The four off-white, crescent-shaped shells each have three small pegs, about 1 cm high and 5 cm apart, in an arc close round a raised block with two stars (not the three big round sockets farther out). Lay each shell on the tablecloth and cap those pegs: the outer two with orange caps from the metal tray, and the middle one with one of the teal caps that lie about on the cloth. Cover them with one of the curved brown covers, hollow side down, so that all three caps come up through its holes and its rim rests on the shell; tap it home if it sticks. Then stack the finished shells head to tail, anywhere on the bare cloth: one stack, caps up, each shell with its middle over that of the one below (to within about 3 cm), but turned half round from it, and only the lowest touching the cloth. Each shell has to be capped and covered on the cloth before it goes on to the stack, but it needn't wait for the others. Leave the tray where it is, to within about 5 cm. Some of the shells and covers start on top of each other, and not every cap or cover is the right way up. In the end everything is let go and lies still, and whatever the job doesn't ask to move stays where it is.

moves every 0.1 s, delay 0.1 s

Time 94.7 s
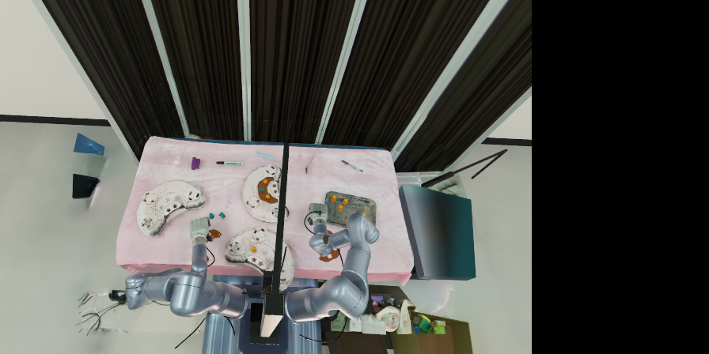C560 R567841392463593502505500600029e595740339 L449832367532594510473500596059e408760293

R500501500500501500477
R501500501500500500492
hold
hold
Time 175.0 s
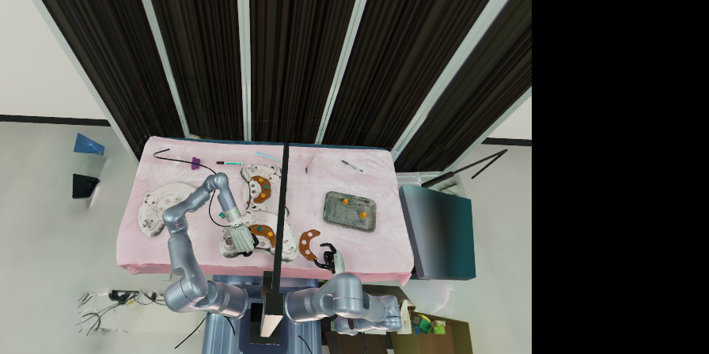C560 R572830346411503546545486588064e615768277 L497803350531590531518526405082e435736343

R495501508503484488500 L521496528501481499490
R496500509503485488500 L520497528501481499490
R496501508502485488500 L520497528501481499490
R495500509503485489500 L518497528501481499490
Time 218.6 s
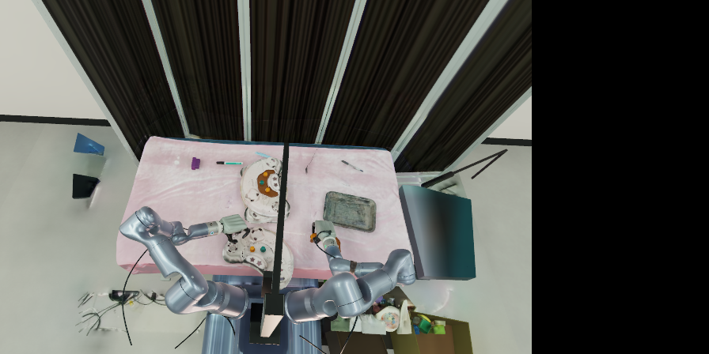C560 R566830365450587497494500600016e623747308 L483820356521591465584502555024e416718333

R468497483500484500500 L464491507506496505500
R467497483499485501500 L464491506506496505500
R468498483499485500500 L464491506506496505500e487487481
R468498483500485500500 L465490506506496505500e488487481
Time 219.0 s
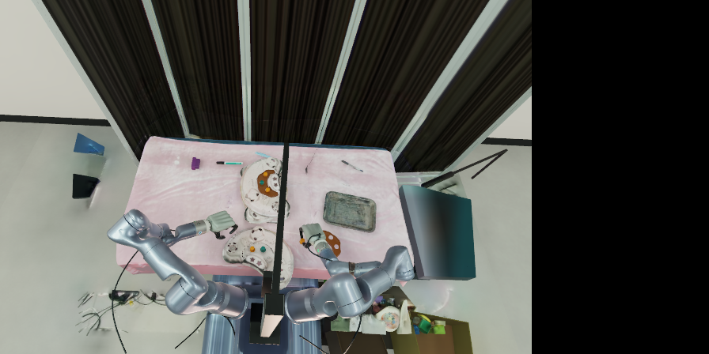C560 R553828359452587486473501596016e621746311 L469816359517595474581502559024e411711327

R468498482500485501500 L465490506506496505500
R468497482500485501500 L466490506506496505500
R468497482500484500500 L464491505506497505500
R467497482499484500500 L465491505506497505500
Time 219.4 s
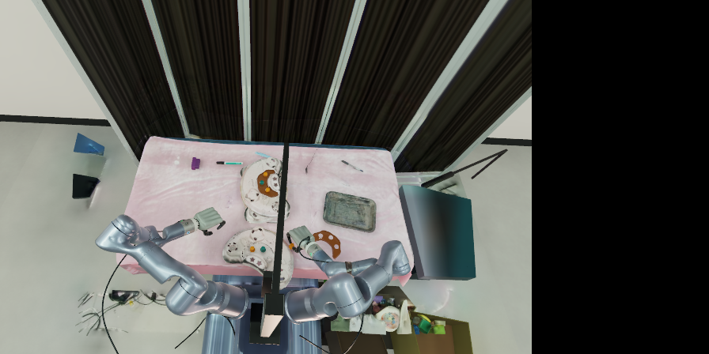C560 R541827352457587477453500588016e619746316 L455812362511598484578501563024e407706321

R468498482499485501500 L464491506506496505500
R468498482499485501500 L464491506506496505500
R471498483500486500500e483498520 L465492505506496505500
R475499486500488500500 L471493504505497504500
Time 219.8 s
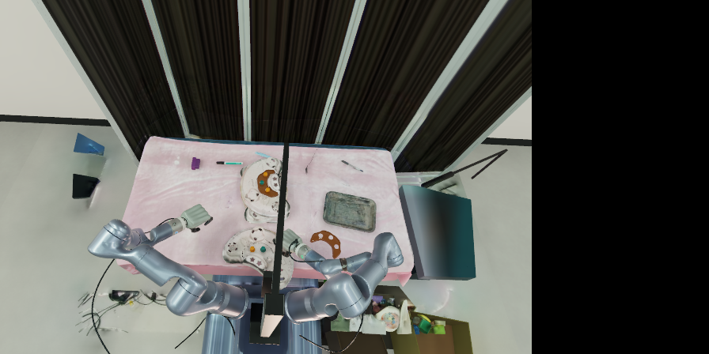C560 R528826346462587467435500576016e614745322 L442808365505600493575500566024e405703316

R481500488500491500500 L476494503503498503500
R485501491500493500500 L482497503503498503500
R488503492499494500500 L485499502502498502500
R490503494499495500500 L489500501501498501500
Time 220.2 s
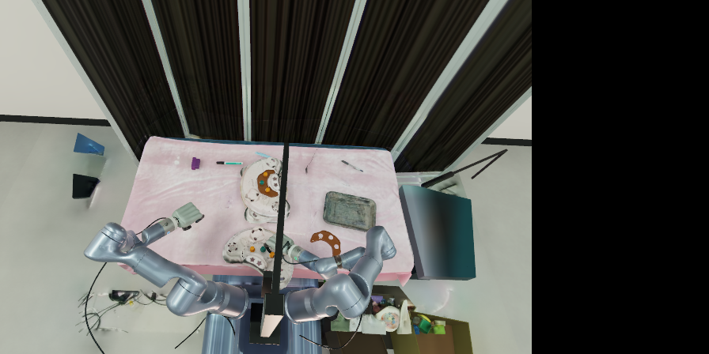C560 R520826342467587463426500567016e609745328 L434806366501600499573500568024e404702313

R492502496500496500500 L491500501
R495504498 L494502500
R498506499 L496504500
R499508499 L498506499
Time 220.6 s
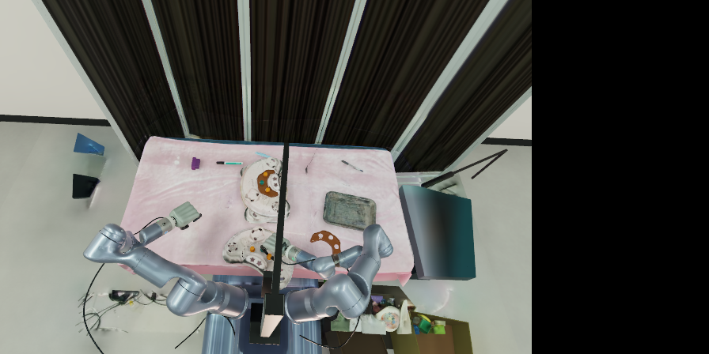C560 R517827340468587461423500564016e607745329 L432806367500600500573500569024e404703313

R500509498 L497506499
R500507498 L497506499
R500504498 L497503499
R500502499 L498501500
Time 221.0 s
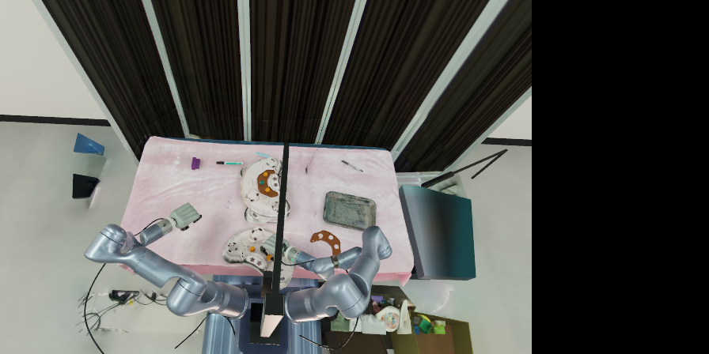C560 R517830340468587462423500563016e607747328 L431808367500600500573500569024e403704313

L498500500
L498501500
L498501500
L498500500
L498500500
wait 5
R501501501
R501502501
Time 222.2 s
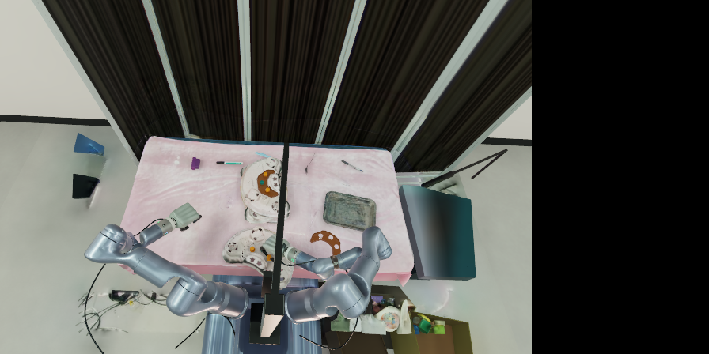C560 R517830340468587461423500563016e607748328 L431808367500600500573500569025e403704313

R501502501
R501503500
R500504499
R500505500
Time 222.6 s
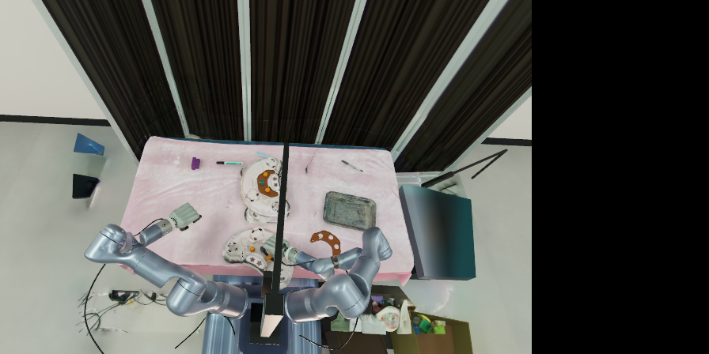C560 R517831340468587461423500564016e607748328 L431808367500600500573500569025e403704313

R500505500
R500503500
hold
hold
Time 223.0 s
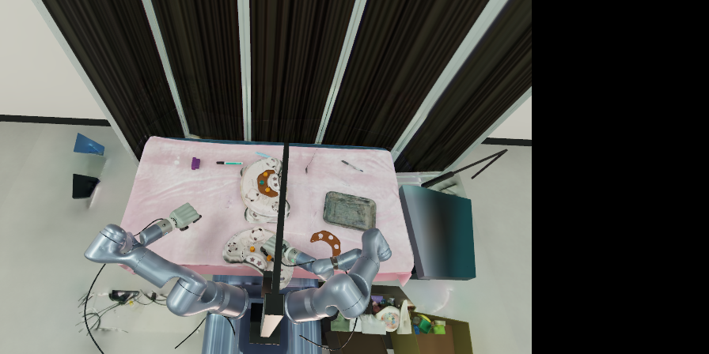C560 R518833340468587461423500564016e607749327 L431808367500600500573500569025e403704313

hold
R500501499
R500503499
R500502500500500500518
R500501500500500500518
R501489500500499500509
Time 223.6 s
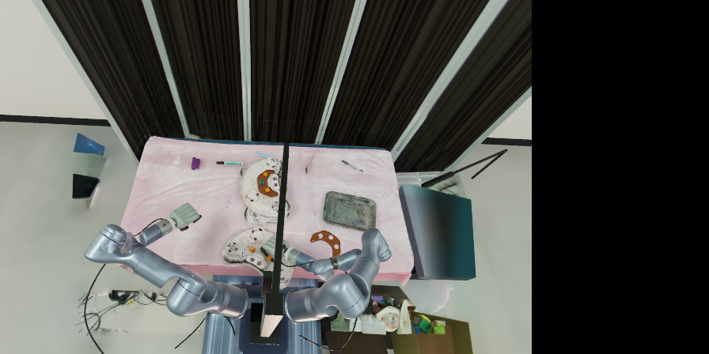C560 R517833340468587461423500564020e607749327 L431808367500600500572500569025e403704313

R502478500
R508480503503499498500
R515488505504499497500
R525496505506498496525
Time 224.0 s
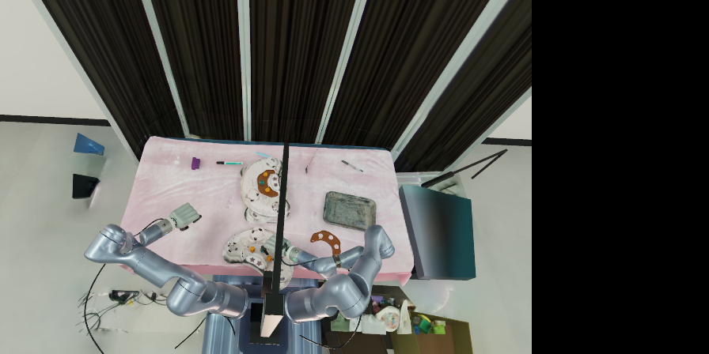C560 R519827340470588462422500562024e609744328 L431808367500600500572500569025e403704313

R532500506508497495525
R535503505508497494513
R534502506509496494505
R534502506509496494500
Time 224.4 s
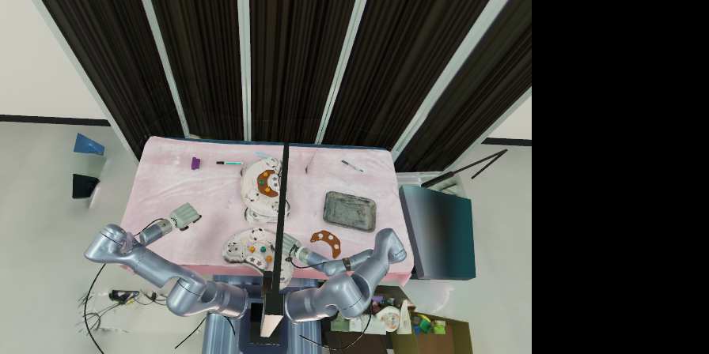C560 R532827342478593471419499559046e616740323 L431808367500600500572500569025e403704313

R535503507508497494500
R536504506507497495500
R536504506507496495500
R536504506506496495500e511484487
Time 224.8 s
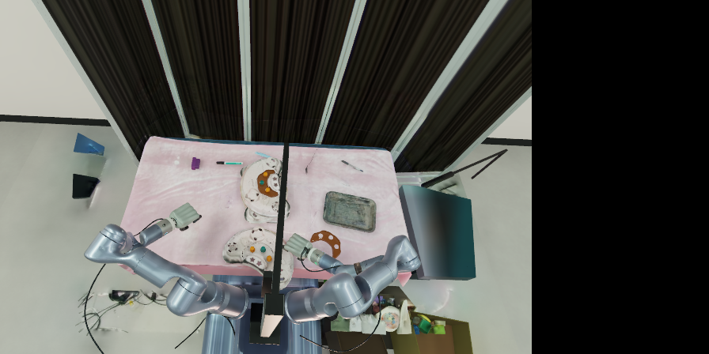C560 R545828344486597480416499554047e622735315 L431808367500600500572500569025e403704313

R535503506506496496500e508484490
R536503507505496496500
R537503507504496497500
R536502507503495497500
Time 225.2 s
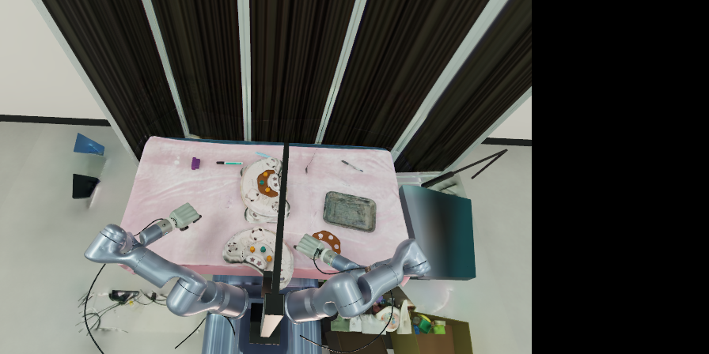C560 R559830345490598484414499551047e626729311 L431808367500600500572500569025e403704313

R536503507503495497500
R535502508502495499500
R535502507501495499500
R535501508501494499500
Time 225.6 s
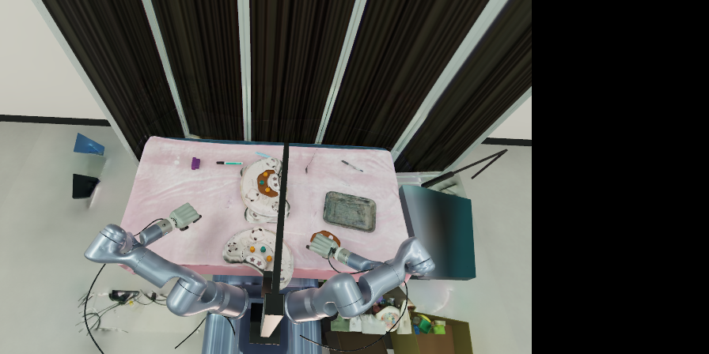C560 R573831347492598484411500546047e626725311 L431808367500600500572500569025e403704313

R534501508500495500500
R532502507500495500500
R526502505500495500500
R519501504500496500500
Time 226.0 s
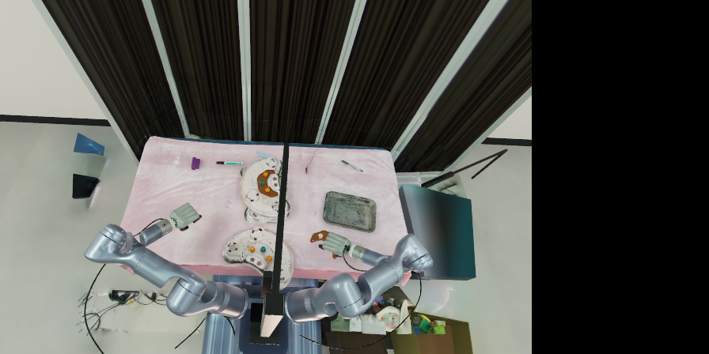C560 R587832349492598482409500541047e625725313 L431808367500600500572500569025e403704313

R515501504
R513502503499498500500
R511502502499498500500
R509502502
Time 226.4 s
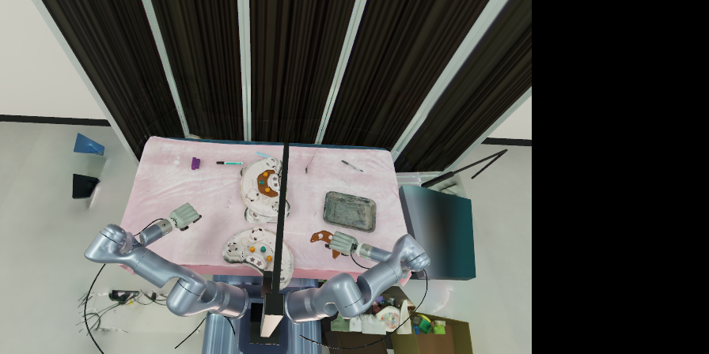C560 R594833350493598481408501539047e624727314 L431808367500600500572500569025e403704313

R505501502500498501500
R503504500
R501506500
R501507499
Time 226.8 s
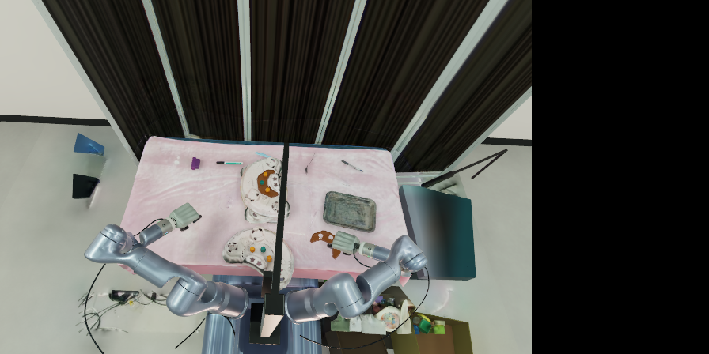C560 R596835351492598480407500537047e624730314 L431808367500600500572500569025e403704313

R501506499
R500503499
hold
hold
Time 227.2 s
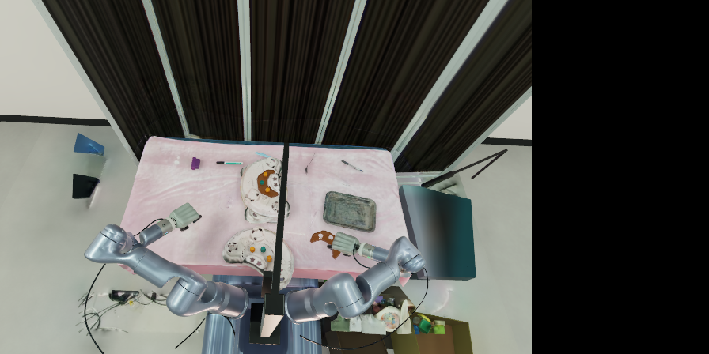C560 R596837351492598480407500537047e624733314 L431808367500600500572500569025e403704313

hold
R500504500
R500508500
R499509500
R499505500
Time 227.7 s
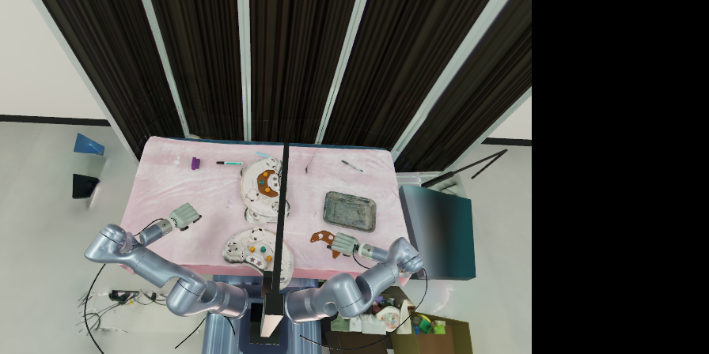C560 R596839351492598480407500537047e623735314 L431808367500600500572500569025e403704313

R500505500
R500506500
R499507500
R500507500
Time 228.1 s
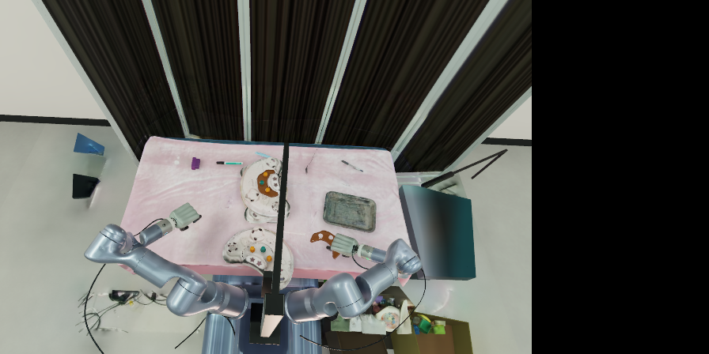C560 R596841350492598480407500537047e623737314 L431808367500600500572500569025e403704313

R500504501
R500501500500500500466
R500500501500500500466
R500500501500500500487
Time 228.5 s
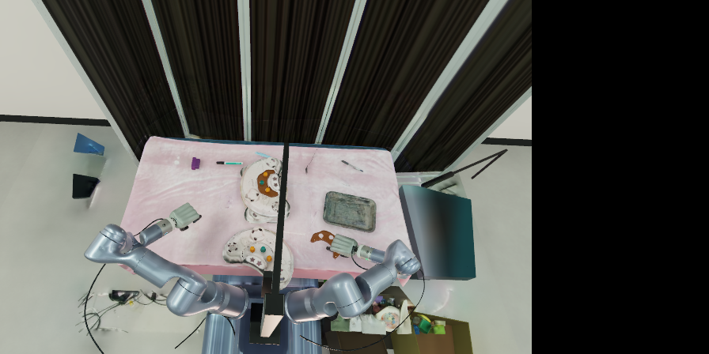C560 R596843350492598480407500537034e623738314 L431808367500600500572500569025e403704313

R500500501500500500487
R500500500500500500487
hold
R498490500
R497480500
R488481499
R480487496501499500490
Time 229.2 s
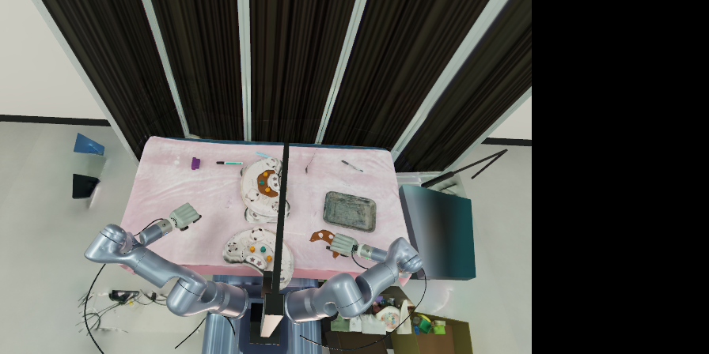C560 R594838350493598480407500536034e623734315 L431808367500600500572500569025e403704313

R471490494
R468491495500499500490
R466491494499498500490
R467491493
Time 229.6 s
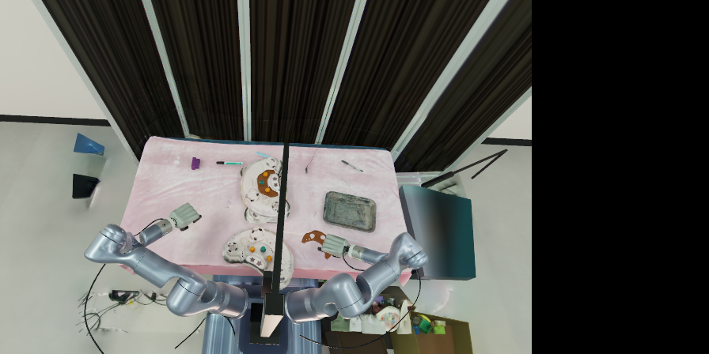C560 R583835347494598480406501534034e623727316 L431808367500600500572500569025e403704313

R467491494500499501490
R467491493
R466491494500499501490
R466491493499498501490
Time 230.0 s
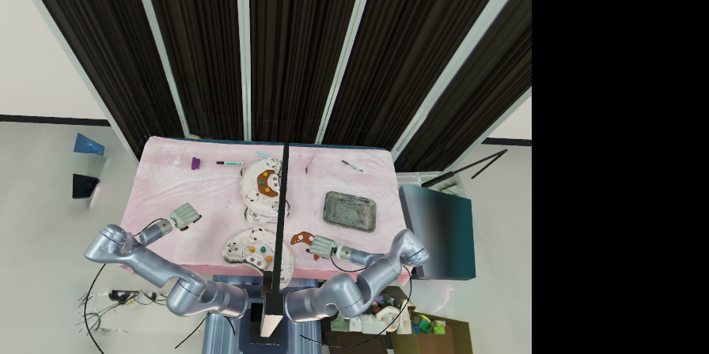C560 R570831344494598480405500532034e623723317 L431808367500600500572500569025e403704313

R466491493
R466491493500499500490
R466491492499499500490
R466492491498499501490
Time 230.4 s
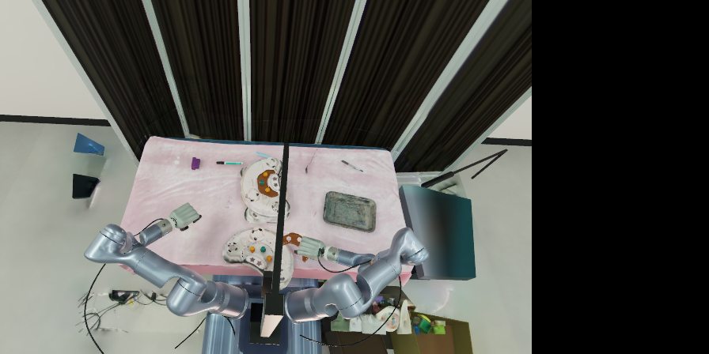C560 R556828342495598481404501529034e622723318 L431808367500600500572500569025e403704313

R466492491498499501490
R465491491499499501490
R464491491499499502490
R464491490498499502490
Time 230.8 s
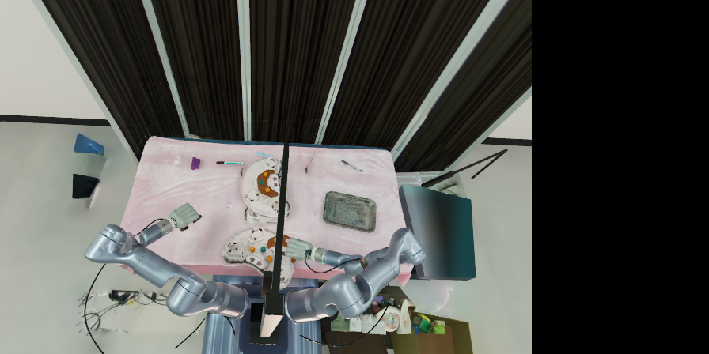C560 R543825339496598481403501526034e621726319 L431808367500600500572500569025e403704313

R464491491
R464491491498499502490
R467493490497499501490
R471494491
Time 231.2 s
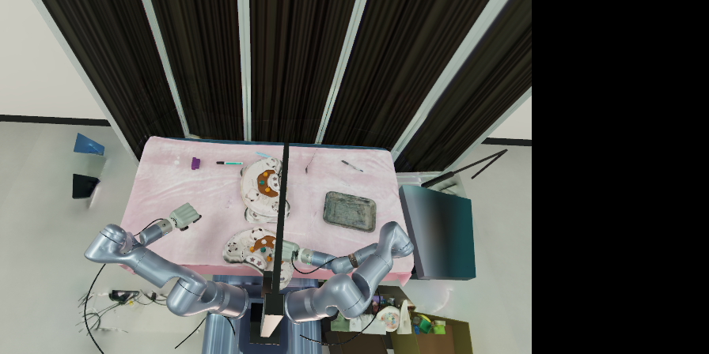C560 R529822336496598480403501523034e615730326 L431808367500600500572500569025e403704313

R478495493
R483500495499499501490
R486504496
R491503498
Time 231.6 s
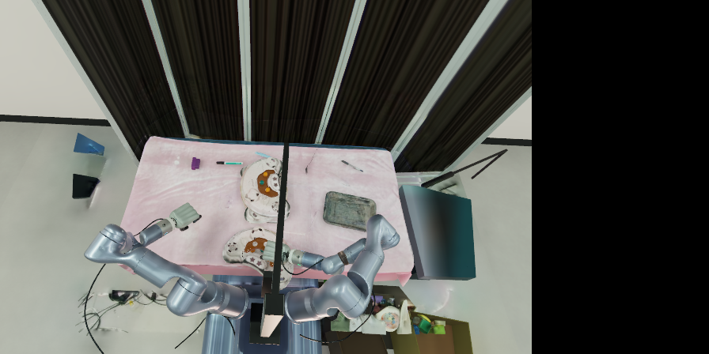C560 R520821334496598479402500522034e607732333 L431808367500600500572500569025e403704313

R496505500
R499508501
R500508500
R499507499
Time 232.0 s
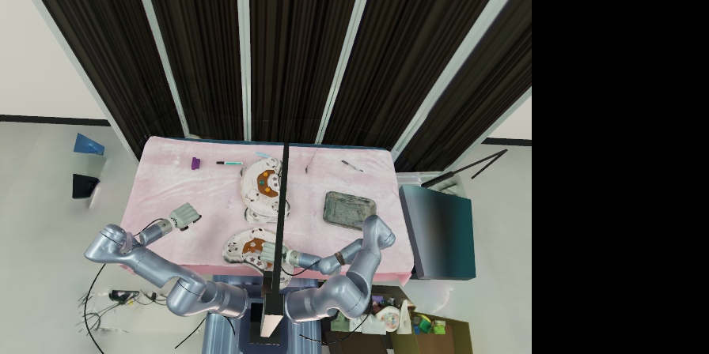C560 R519824334495598479402500522034e605735334 L431808367500600500572500569025e403704313

R499507499
R500508499
R500506499
R500503500e497501502
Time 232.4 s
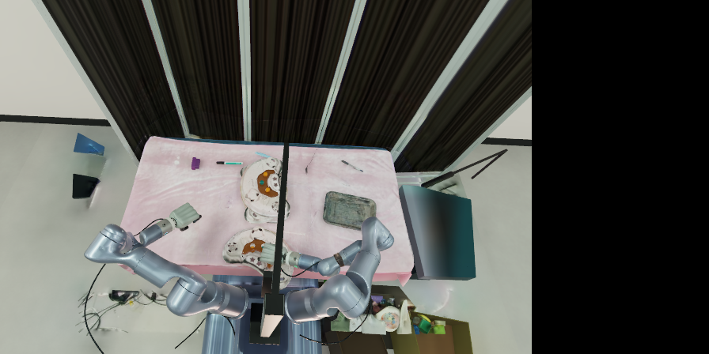C560 R519827334495598479402500522034e605738333 L431808367500600500572500569025e403704313

hold
hold
hold
hold
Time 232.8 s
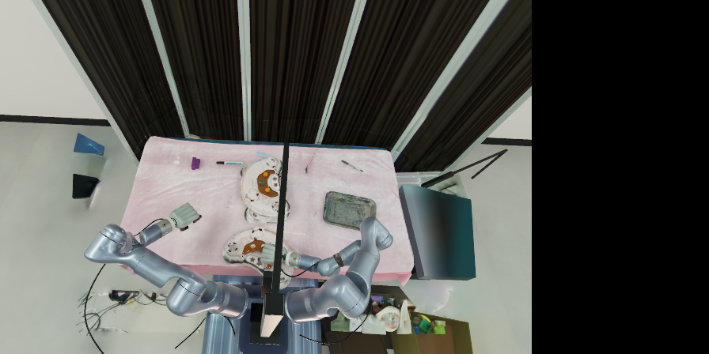C560 R519827333495598478402500522034e605738334 L431808367500600500572500569025e403704313

R499502501501499501490
R498504502502499501490
R499507501
R500508500
R501506499
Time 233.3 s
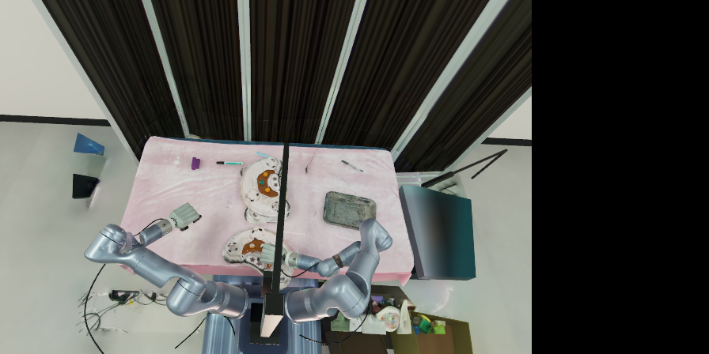C560 R518829334495598480402499521034e605740333 L431808367500600500572500569025e403704313

R500505498
R500506499
R501506499
R500505498
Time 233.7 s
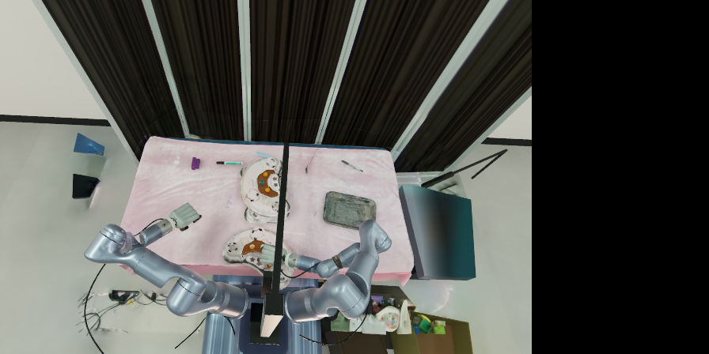C560 R518831334495598481402499521034e605742332 L431808367500600500572500569025e403704313

R499505497
R500503498500500500517
R501501499500500500517
R501500500500500500507
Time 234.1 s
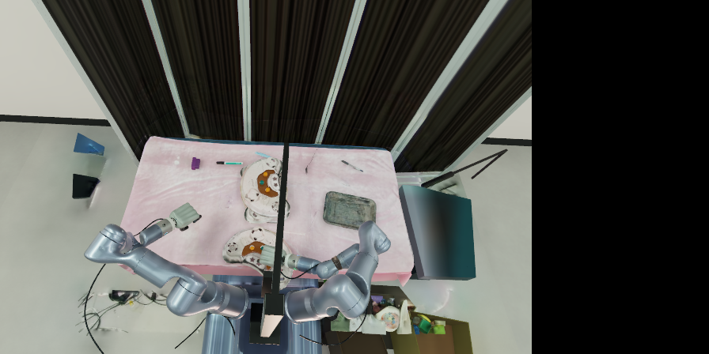C560 R518833334495598480402499521036e604743332 L431808367500600500572500569025e403704313

hold
hold
hold
R500492499502496500500
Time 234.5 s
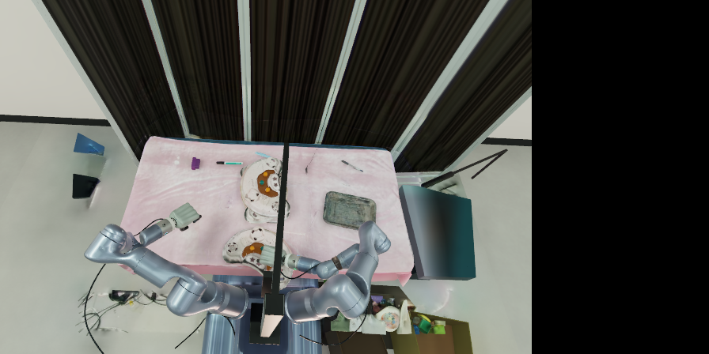C560 R518832334495598480402499521039e604743332 L431808367500600500572500569025e403704313

R499483499504491499500
R497485500507486499500
R496490501508483499500
R497495501509482499500
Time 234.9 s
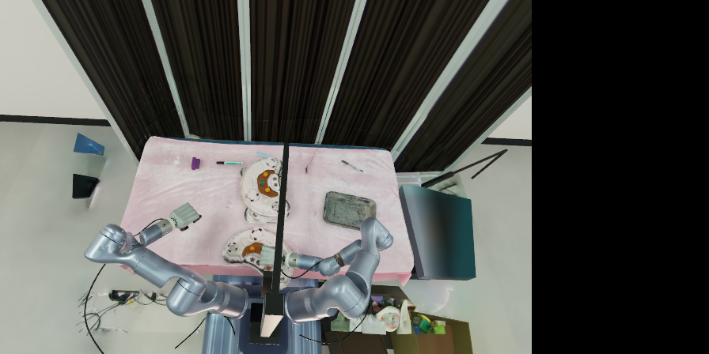C560 R517828333498599486400499507039e605737334 L431808367500600500572500569025e403704313

R497495502510482499500
R497496501509482498500
R496496502509482499500
R497496503510482499540
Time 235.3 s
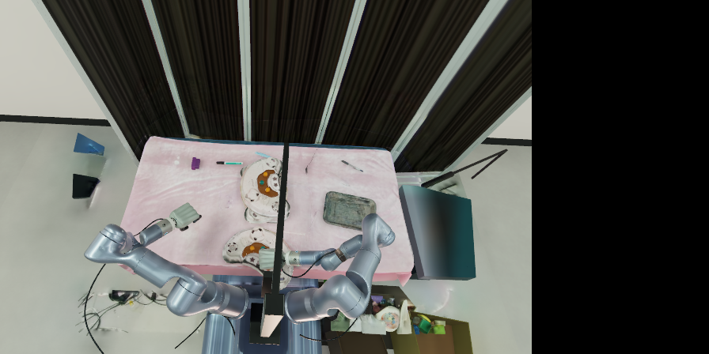C560 R516826333502600497402501482039e604732335 L431808367500600500572500569025e403704313

R497497503511482499540
R497497501510482499540
R497497501510482499526
R497497502510482499513
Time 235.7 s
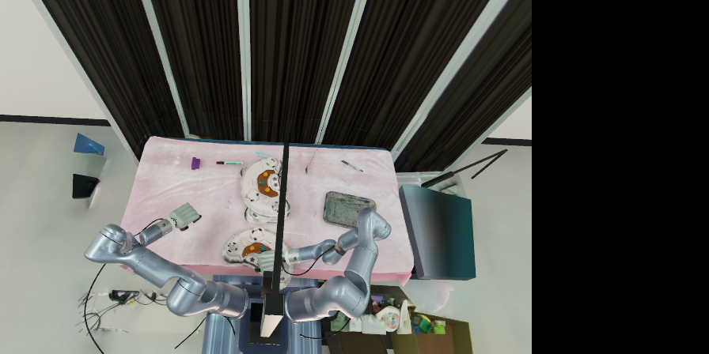C560 R515825333503599511409507458092e599727339 L431808367500600500572500569026e403704313

R497497502510482499500
R496497501510482499500
R496497500509482499500
R496498500508482499500
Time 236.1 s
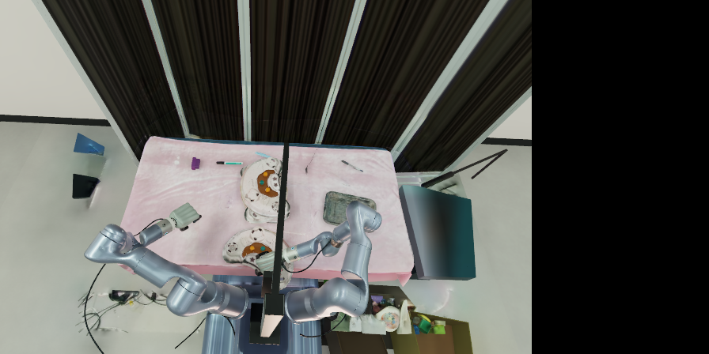C560 R514824333500597524423515438098e589721343 L431808367500600500572500569026e403704313

R496498501509482499500
R496499500508483499500
R497500499507485499500
R498503499505490499500
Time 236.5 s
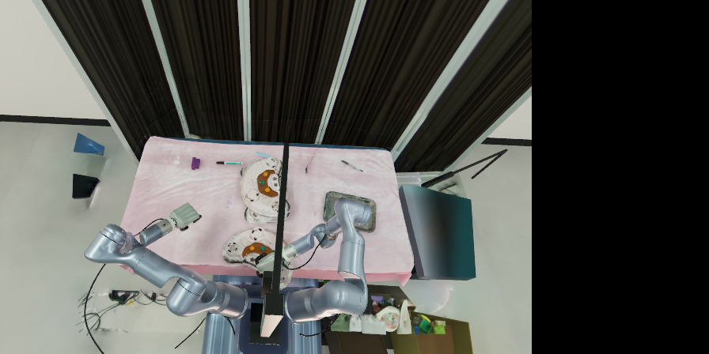C560 R513824334495594534440525424098e581717345 L431808367500600500572500569026e403704313

R498506499502495500500
R499507499501497500500
R499505499
R499502499
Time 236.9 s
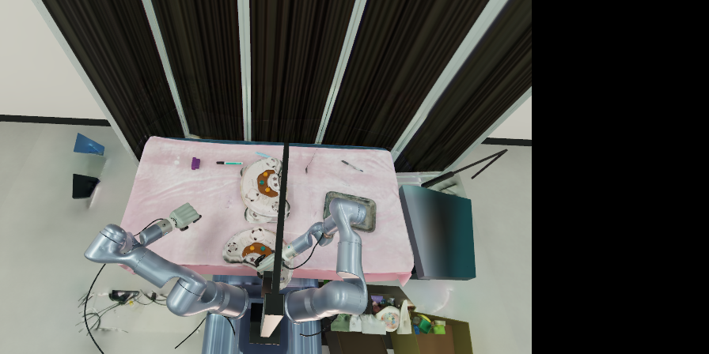C560 R513826334493593537445528421098e577717346 L431808367500600500572500569026e403704313

hold
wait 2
R500507499
R500515499
R501520499
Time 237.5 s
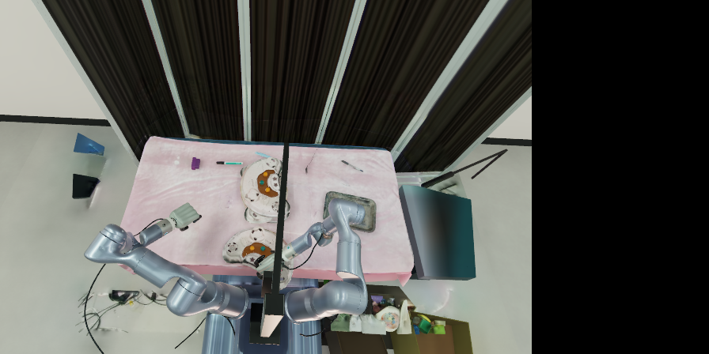C560 R513828334493592538446528421098e577719346 L431808367500600500572500569026e403704313

R500520499
R500513499500500500489
R500505499500500500489
R500503500500500500490
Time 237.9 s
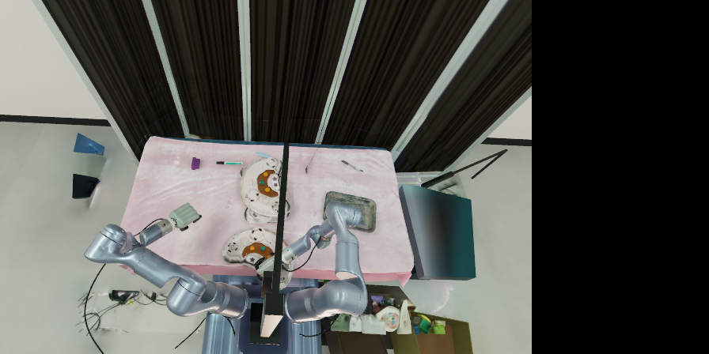C560 R513834333493592538446528421095e576725346 L431808367500600500572500569026e403704313

R500503500500500500494
R501502500500500500491
R501501499500500500494
R500500498499500500486
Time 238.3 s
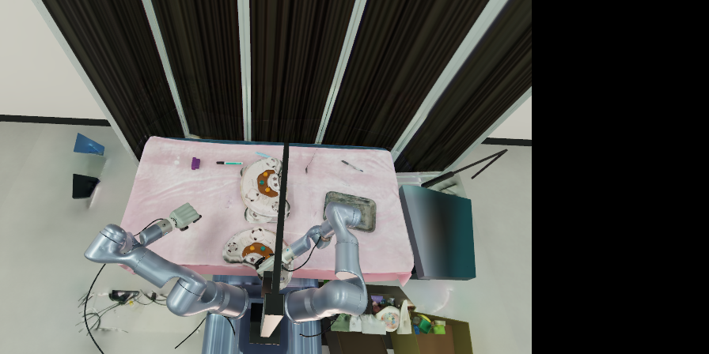C560 R513835334492592538446529421083e576726346 L431808367500600500572500569026e403704313

R500500498499500500486
R501498498499500500486
R501495498
R500484498
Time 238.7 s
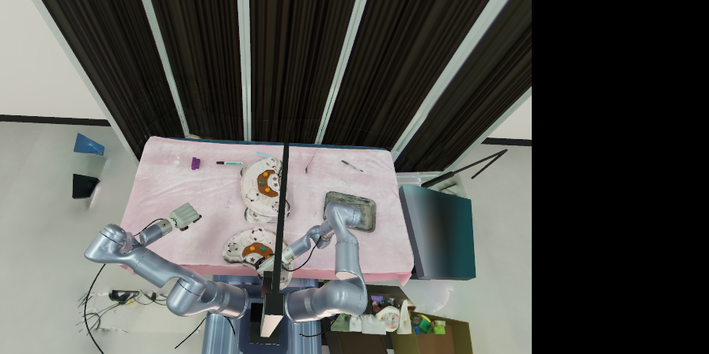C560 R513835334493592538446528420083e576725346 L431808367500600500572500569026e403704313

R498473501
R498480503
R497492503
R498498501
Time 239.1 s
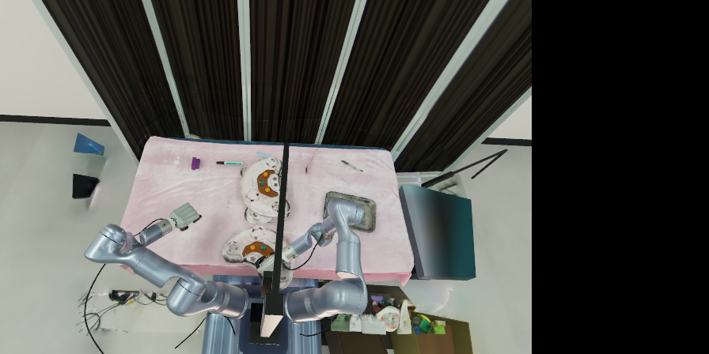C560 R514828333493593537447528420082e576719346 L431808367500600500572500569026e403704313

R498498501
R498498501
R498498501
R498498501
R498498500
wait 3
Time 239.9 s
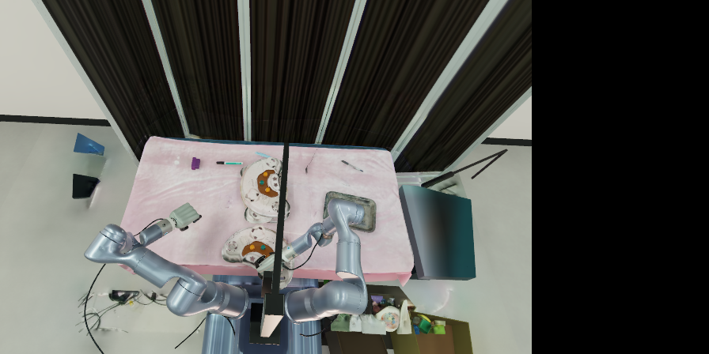C560 R513828333492592537446528420082e576717345 L431808367500600500572500569026e403704313

hold
R500479501
R500457501
R500448503501501500490
R501450505
R499457514501505500490
